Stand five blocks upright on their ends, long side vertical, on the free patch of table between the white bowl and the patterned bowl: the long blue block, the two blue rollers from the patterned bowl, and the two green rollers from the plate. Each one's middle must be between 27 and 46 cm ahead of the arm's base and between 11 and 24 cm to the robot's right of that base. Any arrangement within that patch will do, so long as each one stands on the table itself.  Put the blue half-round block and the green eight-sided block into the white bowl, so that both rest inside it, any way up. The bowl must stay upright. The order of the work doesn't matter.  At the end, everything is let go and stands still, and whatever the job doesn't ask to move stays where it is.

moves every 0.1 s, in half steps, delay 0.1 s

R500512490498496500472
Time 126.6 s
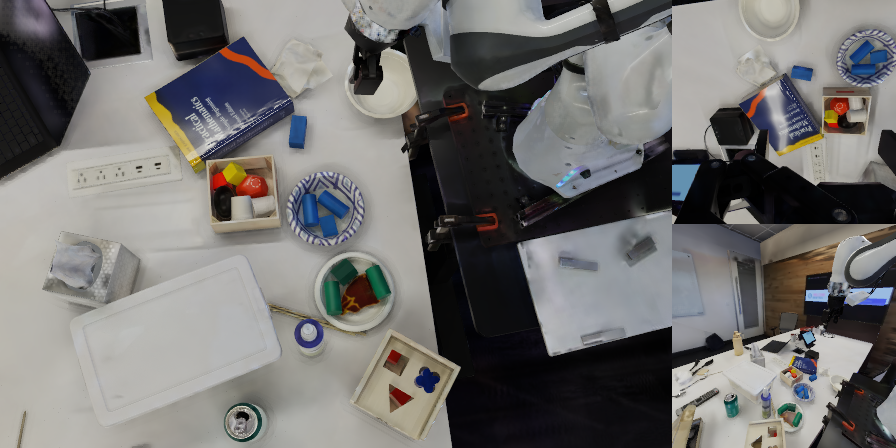C573 R508730385484596522501523403088e635639375

R499526482498492498472
R498562451495480495475
R495594426491472493484
R496630406489464490493
R496654396488462488500
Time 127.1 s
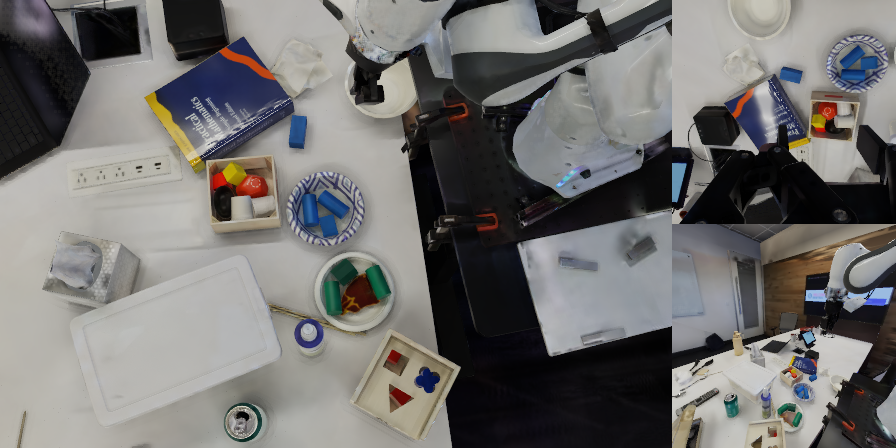C573 R508738379484597519510521403060e631637377

R496668394488462488500
R494674394488464486500
R494678394490466486500
R492680396490468484500
R490684395492468485500
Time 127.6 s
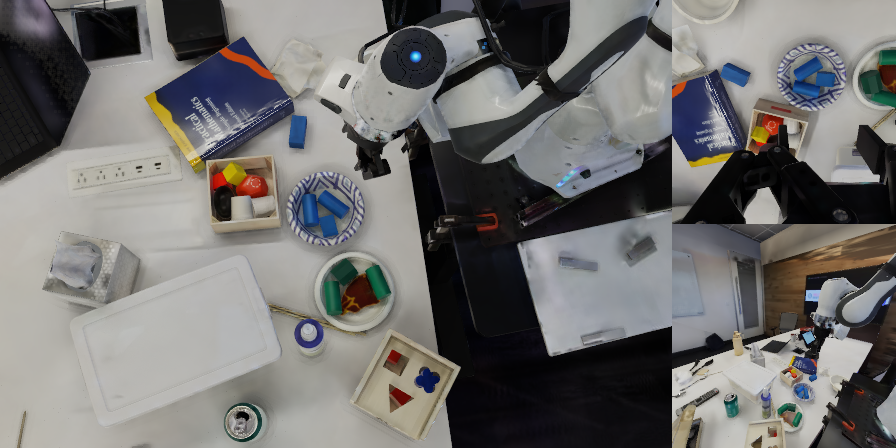C573 R508767360486599510532514406060e605630376

R486686395492468485500
R483688390492468485500
R479690387493470483500
R480682394493468483500
R477672399495468483500
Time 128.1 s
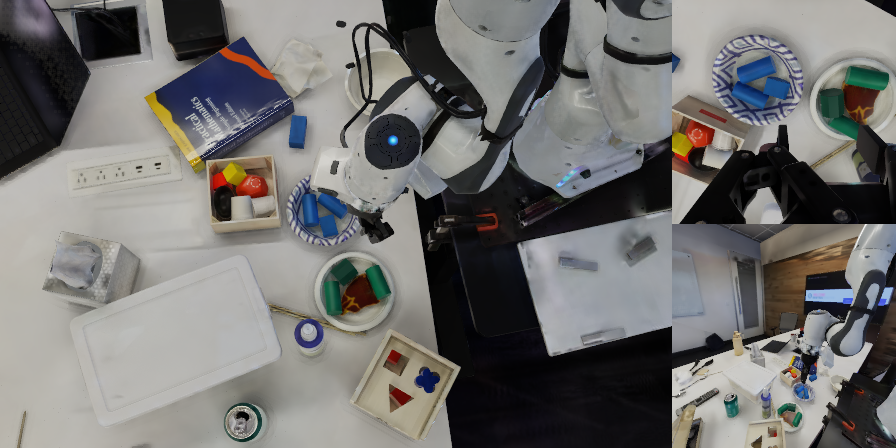C573 R510797342492600503553507416060e565636369

R477636426496472487500
R477600450496478489500
R478560474497486495500
R480528487498490500500
R483510493498494502500
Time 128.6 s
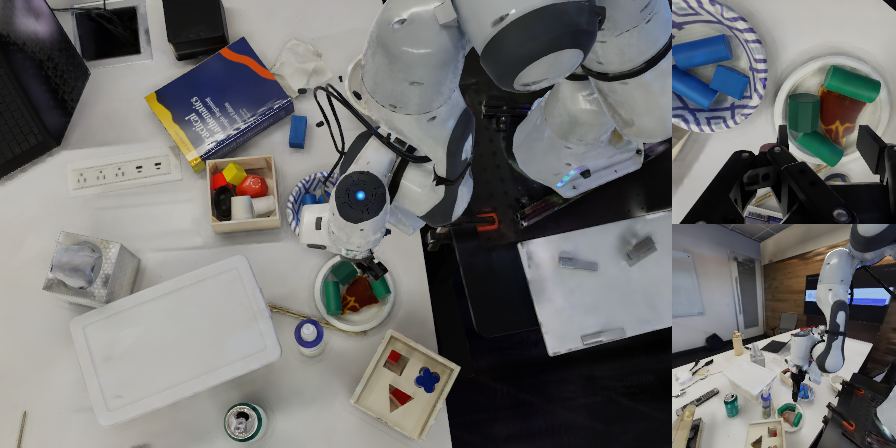C573 R509817331501600501565500424060e542652360

R484502498498494502500
R486500498
R488500498
R490500498
R494502499
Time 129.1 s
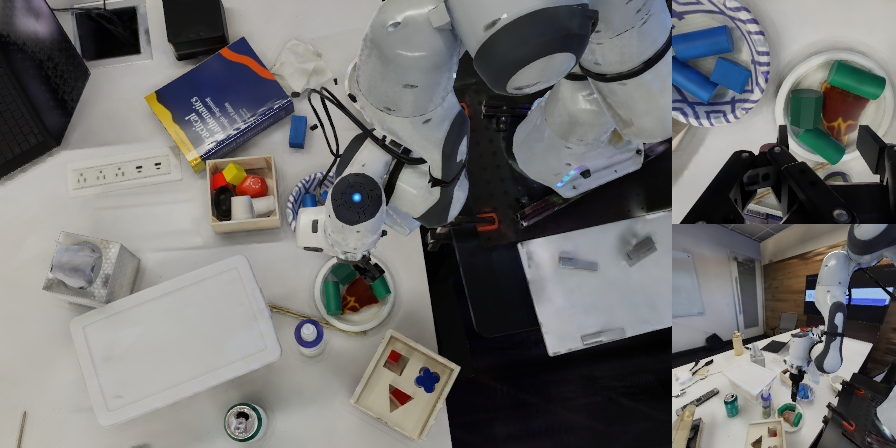C573 R507818330500600501566501425060e541653360

hold
hold
hold
hold
hold
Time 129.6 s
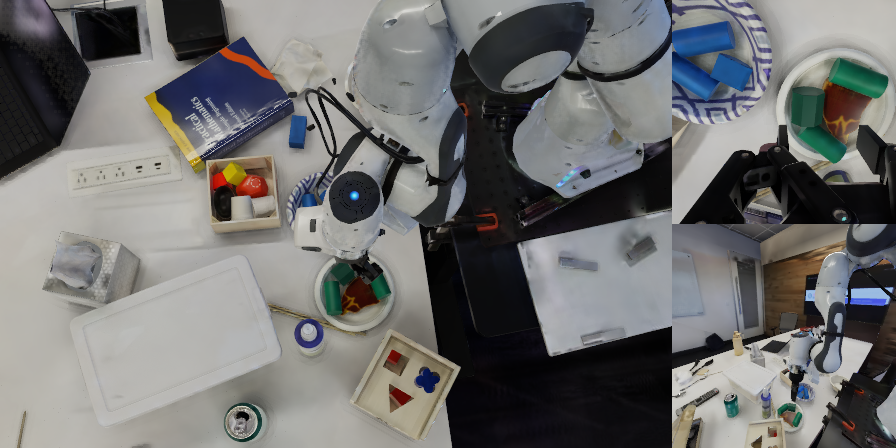C573 R507818330500600500567500426060e540654360

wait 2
R498520498
R497540495
R495560495
R494574497
R495578495
R493576495
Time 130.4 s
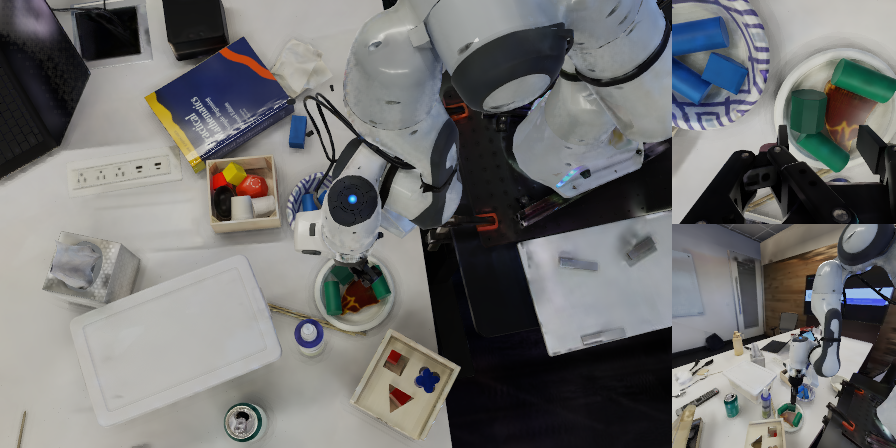C573 R507825330501600499568499427060e536659357

R492572497
R492568497504504503500
R492562499504506503500
R492556499504506503500
R490538498504506503500
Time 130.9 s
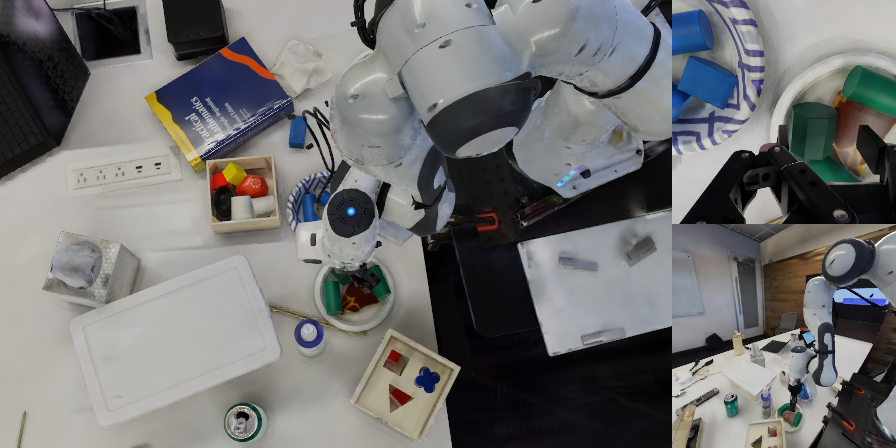C573 R507837329501600499568498427060e530670350

R490522500504506503500
R490510500504506503500
R490502502503506505500
R491500503502506502500
R493498503504506503500
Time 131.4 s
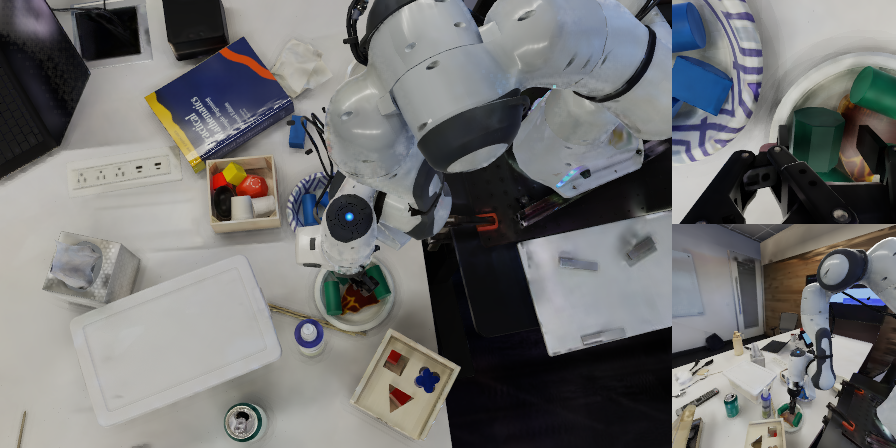C573 R507841329501600499568498427060e529674347

R496500501502506502500
hold
hold
hold
hold
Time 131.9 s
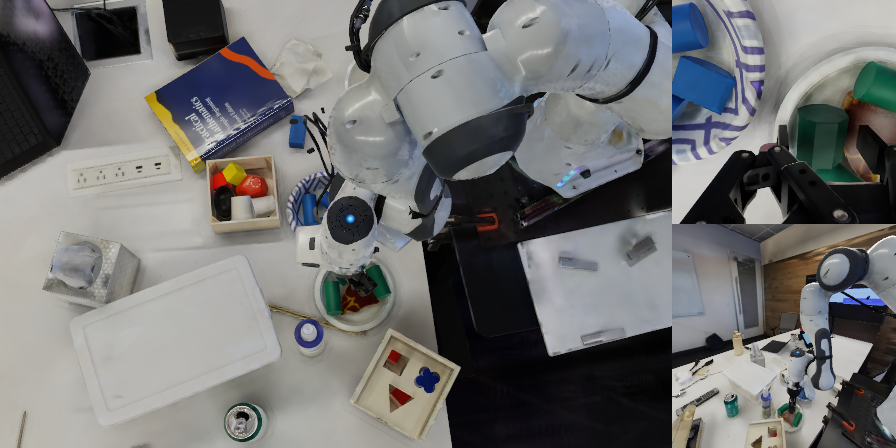C573 R506841329500600500567500425060e530674345

hold
hold
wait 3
R502498500500500500460
R502498500500500500460
R502496500500500500460
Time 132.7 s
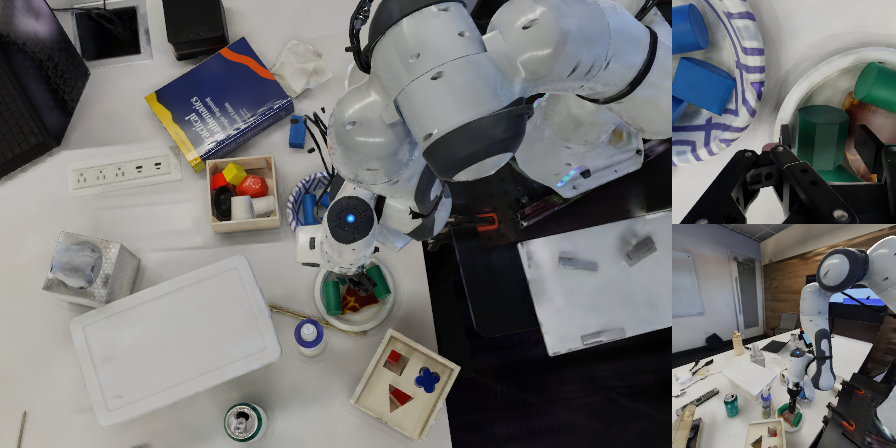C573 R506841329500600500566500425052e530674345

R502496500500500500460
R504490501500500500462
R504484501500500500462
R506452515500500500462
R508418530
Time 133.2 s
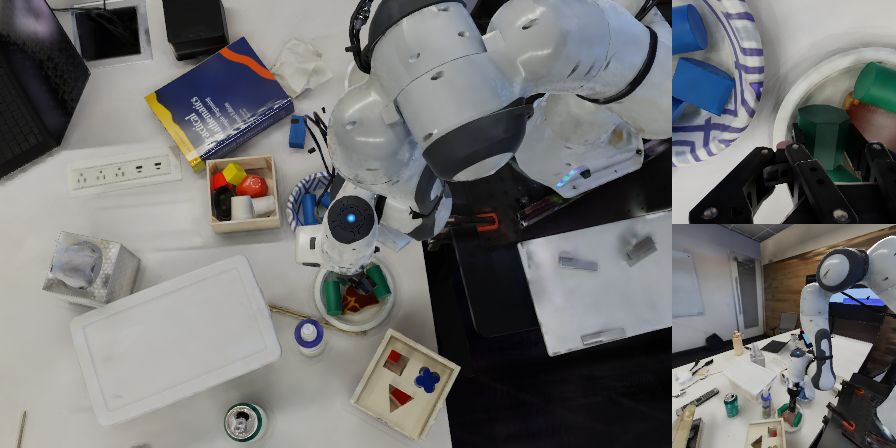C573 R506841329500600500566500425038e530673347

R504384567503500496490
R502360604503500492490
R502370630509506479490
R504396618511504480490
R506412629515510468490
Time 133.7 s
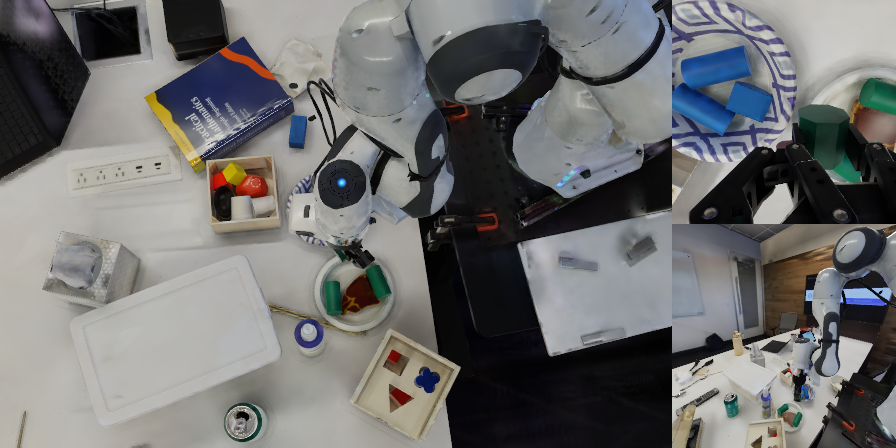C573 R505826341505600501562497422038e533660364

R519430647521518457490
R527438666525524445490
R528450685524528449490
R527462692521532455490
R537478692518532464490
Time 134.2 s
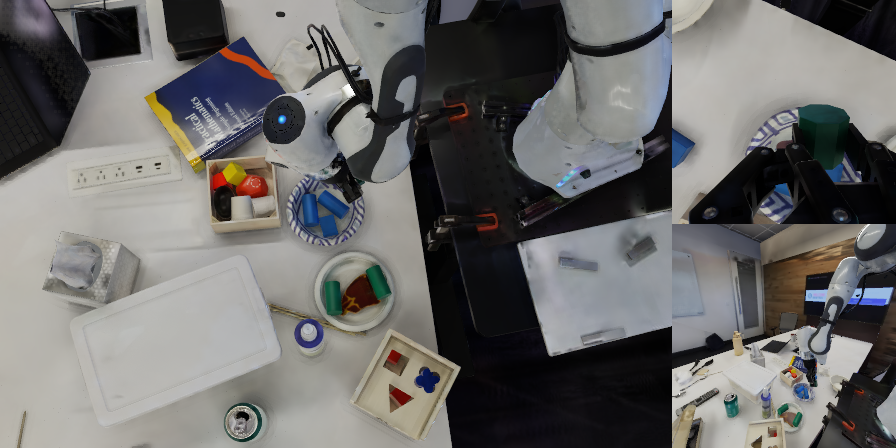C573 R509816372533594511546494411038e540652386

R547490694515530472490
R559504689511522481490
R570514685506516485490
R579524668504506490490
R583532653501500494490
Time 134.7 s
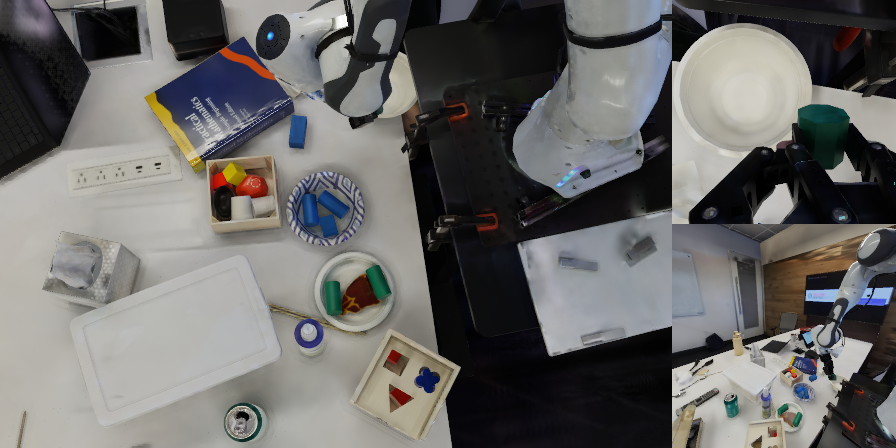C573 R519816407547588510527497404038e542653397

R562534607
R544532566
R520520529500494498490
R504510513500492500490
R497502508500492500490
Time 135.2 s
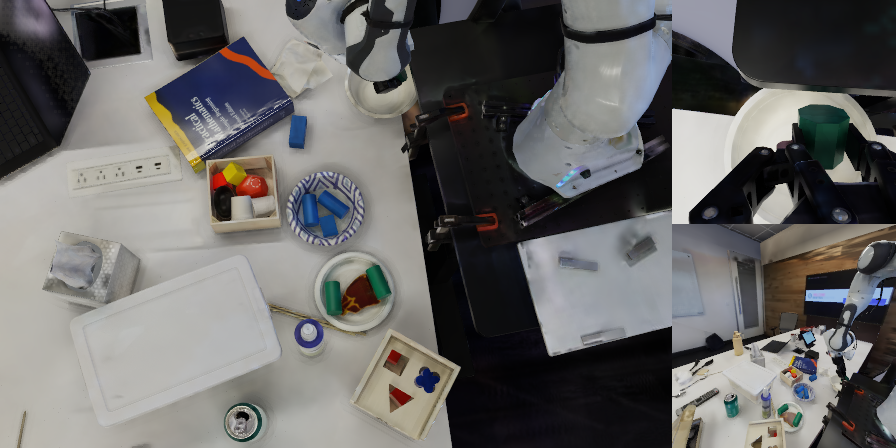C573 R530822424549587509525496403038e543656405

R494498509500492500490
R494498509502494500490
R494498509502494500490
R494498509
R495498507
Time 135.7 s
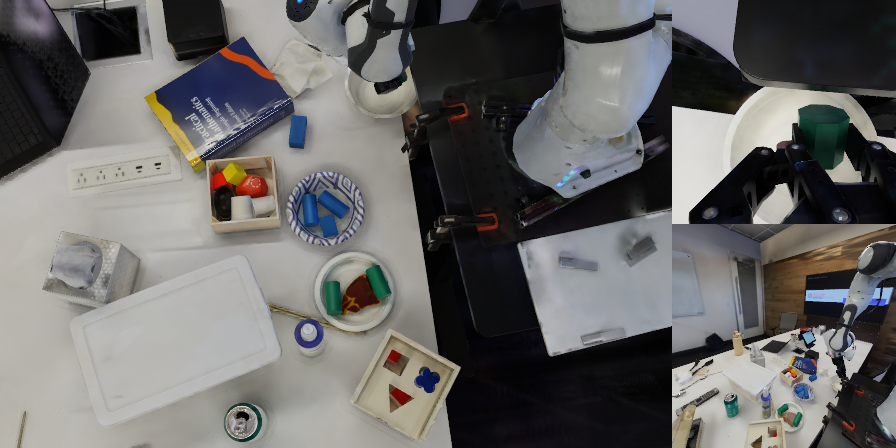C573 R530822424549587510527496404038e542657406

R495498505
R497498504
hold
hold
hold
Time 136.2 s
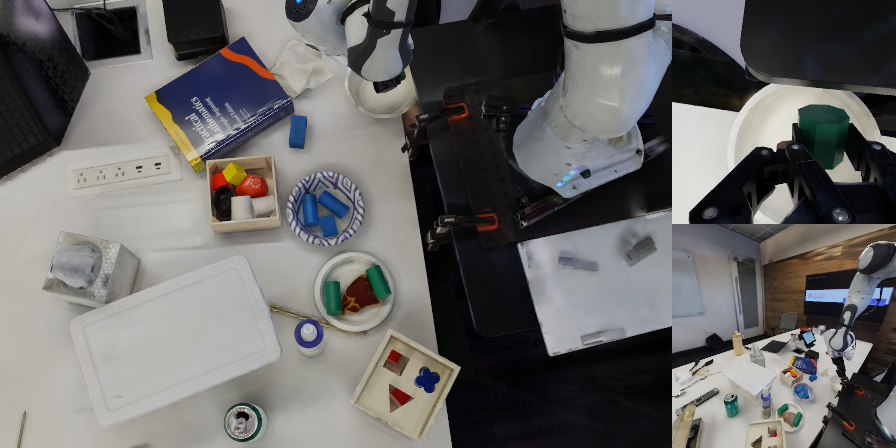C573 R530822425549587511528497404038e542657406

hold
R502514500
R502528502
R502544500
R500556500
R498562498
R498562498
R496560499
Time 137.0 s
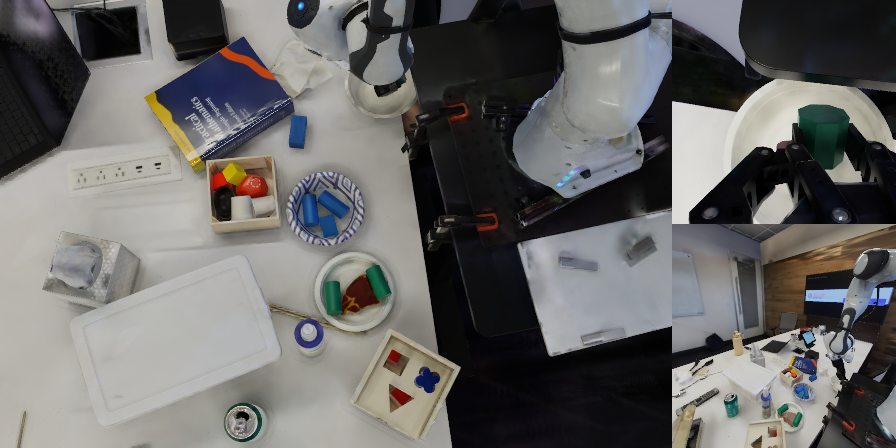C573 R530827425549586511529496404038e539661407

R496556499
R496552499
R496548499
R496536497
R496526497
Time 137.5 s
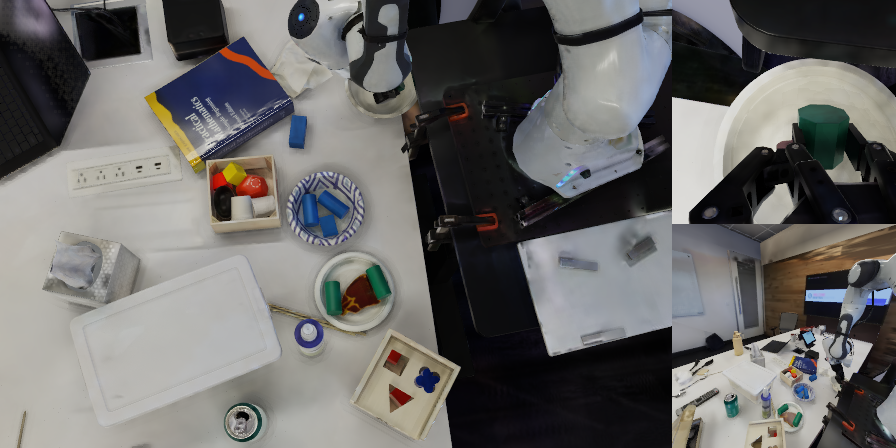C573 R530835425549586511529496404038e535668408

R496516497
R496512497
R496510497
R498510498
R501508496
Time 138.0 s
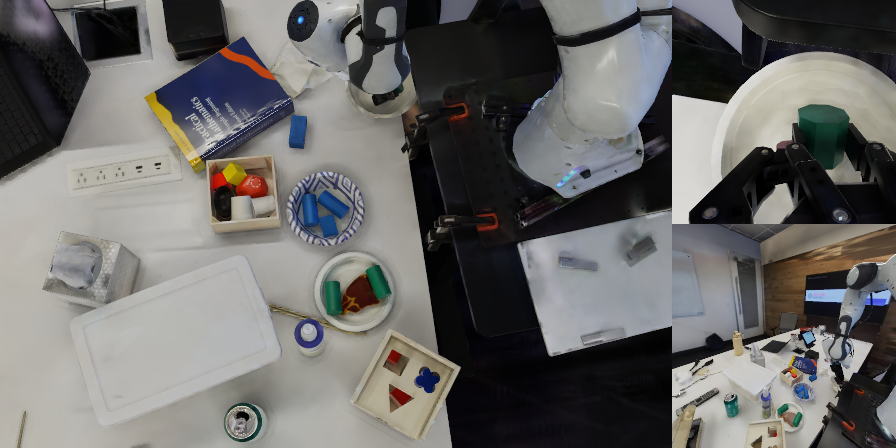C573 R530837425549586511529496404038e533669408

R500506498
R500504498
hold
hold
hold
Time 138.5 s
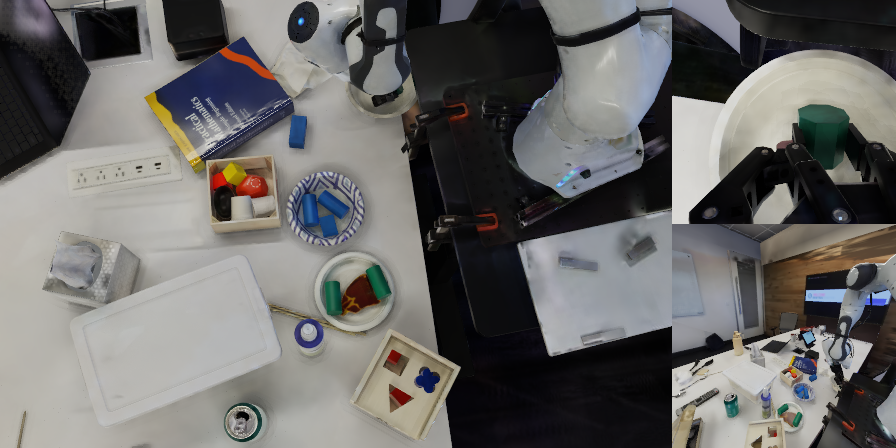C573 R530837425549587511528497404038e533670408

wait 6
R500502498498500500514
R500502498498500500514
R500496498498500500514
R500486500498500500508
R494450501500504500500
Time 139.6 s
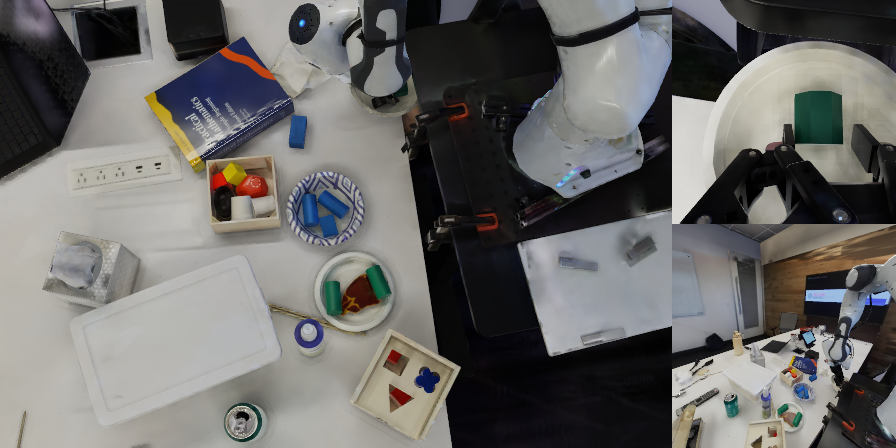C573 R530839425549587511528496404052e533670409

R488418498500510500500
R463376468500536502500
R445342437499562504500
R429346396499580504500
R424362367501590504500
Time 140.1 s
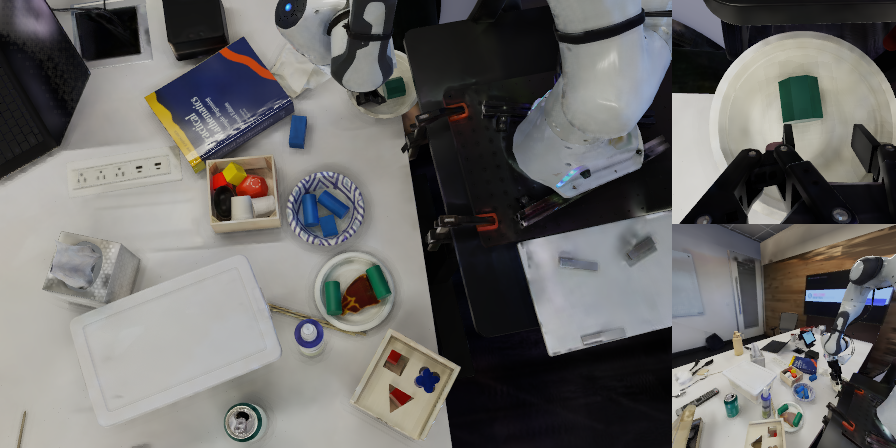C573 R522829420547588502509497400052e536665407

R430398341502592502500
R436428328502594502500
R445456321502594500500
R449474322504594501500
R455494321506598501500
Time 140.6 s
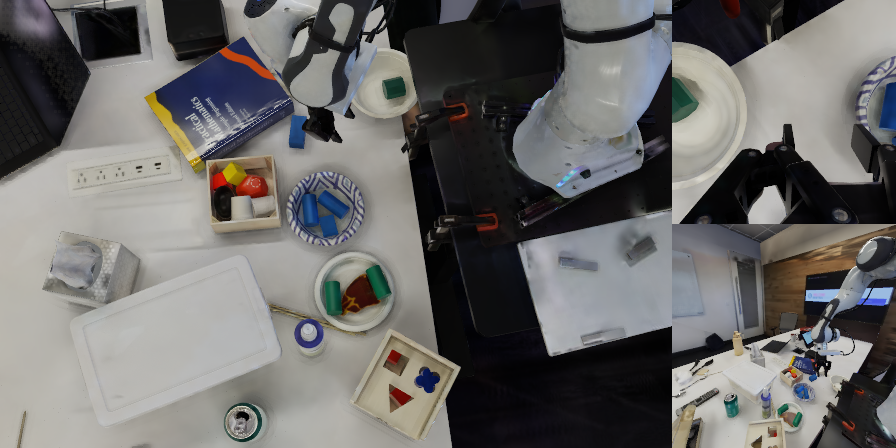C573 R504818391537590478452498412052e540657401

R463512322506602501500
R482534345506600501500
R498548370506596499500
R511544417505576497500
R514534452503556496500
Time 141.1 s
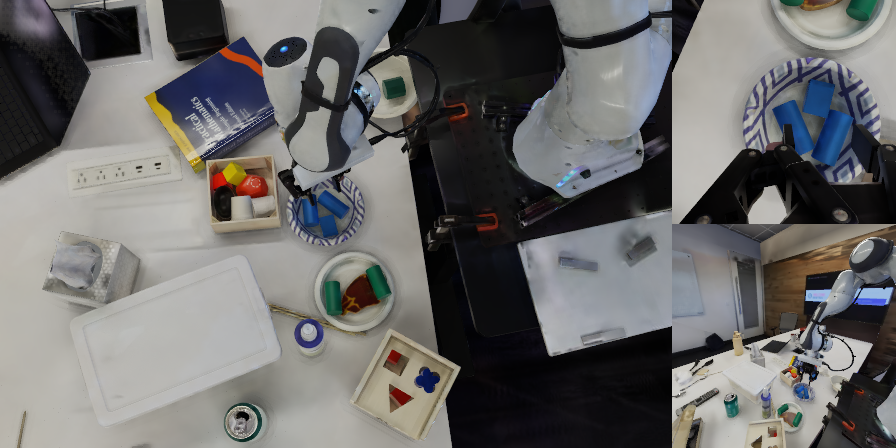C573 R497824360516592465410499456052e534661395

R511514481501534496500
R505496495500518498500
R502484498498510500500
R500478498
R503478496
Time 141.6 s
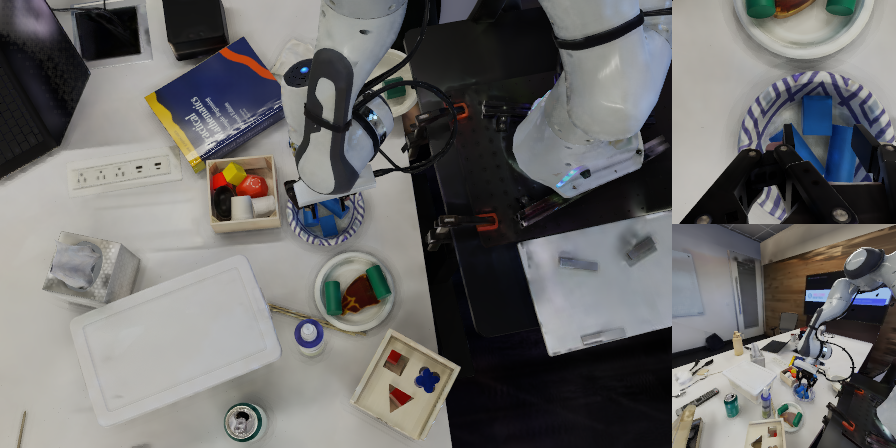C573 R498830356510593465404500473052e530666395

R505478497
R504480499
R506482501
R508484503
R508488503
